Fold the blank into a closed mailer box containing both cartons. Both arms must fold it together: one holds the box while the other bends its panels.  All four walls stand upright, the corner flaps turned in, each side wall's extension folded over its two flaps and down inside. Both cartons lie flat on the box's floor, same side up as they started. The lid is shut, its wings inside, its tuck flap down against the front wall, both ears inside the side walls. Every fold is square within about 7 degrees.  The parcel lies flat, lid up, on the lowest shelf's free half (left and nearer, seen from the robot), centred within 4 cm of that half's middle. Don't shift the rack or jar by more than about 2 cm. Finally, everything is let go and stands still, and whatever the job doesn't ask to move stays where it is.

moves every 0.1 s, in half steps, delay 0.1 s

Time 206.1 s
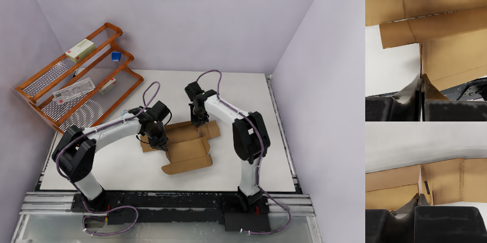C559 R530731380498596529600501504001 L494724346530594512592467524001

R504522492494504494500
R509524492494482494500
R512524492494468494500
R513524494495456496500
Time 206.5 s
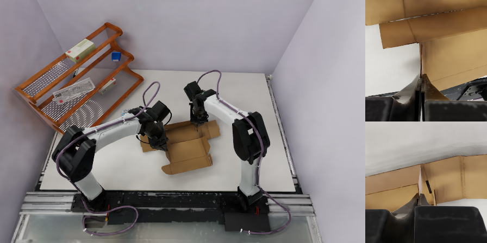C559 R529730380499596529600501502001 L494724345530595512592468524001

R513524494495450496500
R514524493496446498500
R512522492496460498515
R508518490497474499515
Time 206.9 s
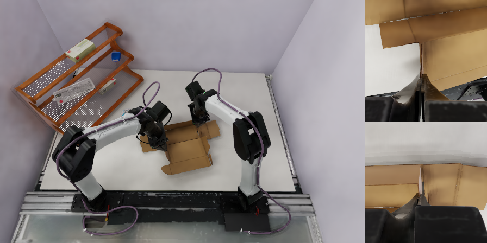C559 R530731380494596527597500523001 L494724345530595512592468524001

R507516488497486499513
R508516490497494499500
R507514493
R508512494
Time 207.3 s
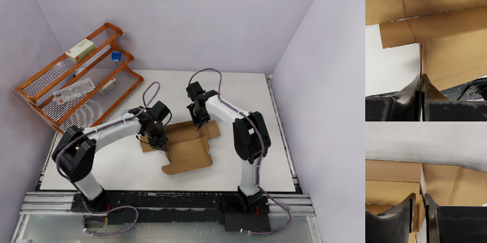C559 R531732380492596526595499531015 L494724345530595512592468524001

R507510496
R505506497498502501515
R503502501500502500515
R501500502500502500511
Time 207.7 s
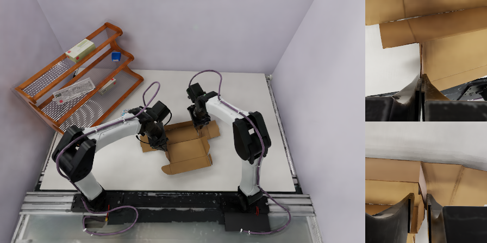C559 R531733379492596525595500532024 L494724345530595512592468524001

hold
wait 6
R504480495
R507460488
R511440483
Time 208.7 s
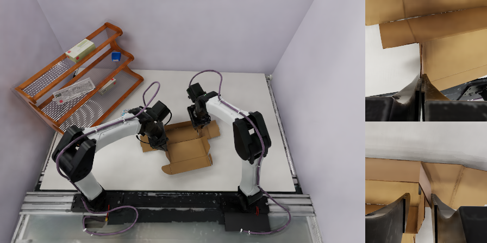C559 R532733379492596525595500532030 L494724346530594512592467524001

R512424482
R532426491497500507500
R555438497492500513500
R565462500484502523500
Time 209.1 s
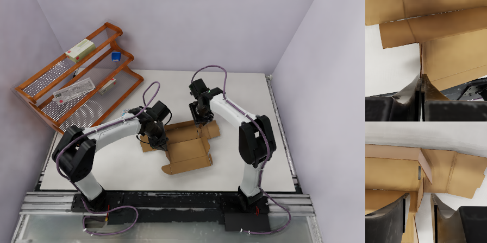C559 R534724378490596526595502531030 L494724346530594512592467524001

R558478500481500529500
R538484499479496538500
R524486496480492542500
R508486494484490534500
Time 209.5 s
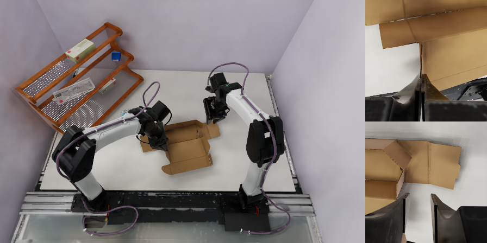C559 R546720379479596520596516524030 L494724346530594512592467524001

R505490497485490532500
R502494496484490530500
R505498497484490530500
R505506497486492522500
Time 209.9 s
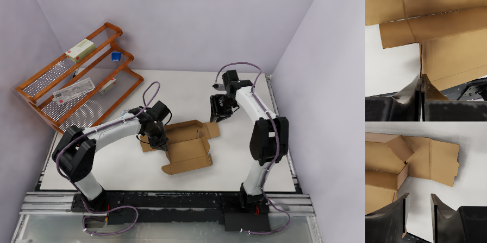C559 R549717380465592516592531523030 L494724346530594512592467524001

R503508493484492520500
R497506495486492519500
R501504497486492522500
R506506498486494522500
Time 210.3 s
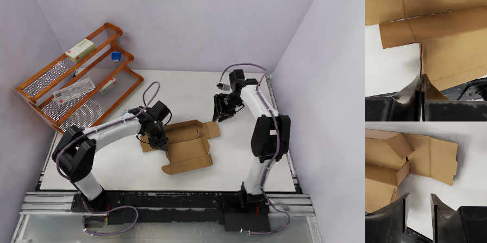C559 R551717381457590513589539522030 L494724346530594512592467524001

R508506497486494522500
R499506496488494518500
R493506493490494514500
R488506493492494510500
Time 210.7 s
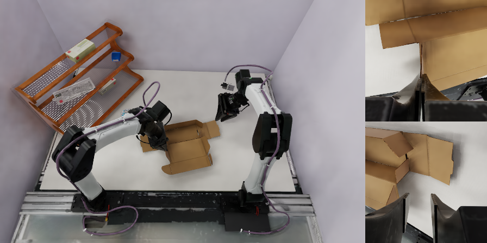C559 R554717381451587510587546520030 L494724346530594512592467524001

R487506494493494507500
R489508495493494507500
R489508495493494507500
R492508496493494504500
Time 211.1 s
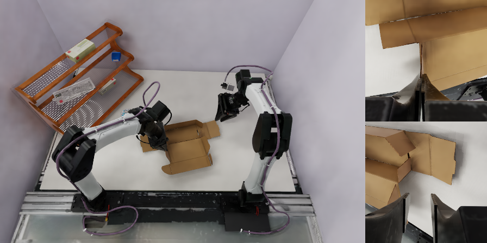C559 R553717381450586509585548520030 L494724346530594512592467524001

R495504496495496503500
R496500498
R497498499
hold
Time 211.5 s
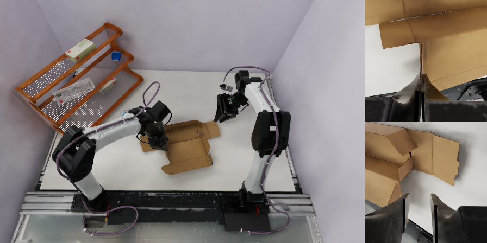C559 R553718380448585506584550521030 L494724346530594512592467524001

hold
hold
R508512504498500511500
R514524507494500523500
R522534512490500533500
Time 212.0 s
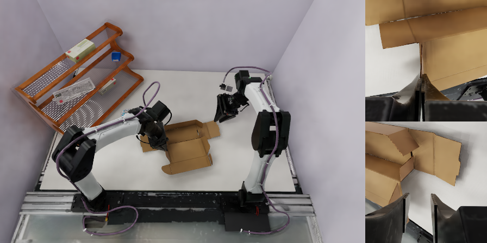C559 R552718380446584505583552521030 L494724346530594512592467524001

R528540513491500537500
R525536512493498540500
R518528509494498542500
R507528507498496533500
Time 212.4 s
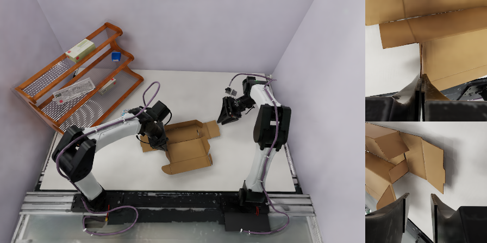C559 R557726383433574501573566516030 L494724346530594512592467524001

R498532501500498522500
R489530495501498512500
R489530495501498509500
R490534492
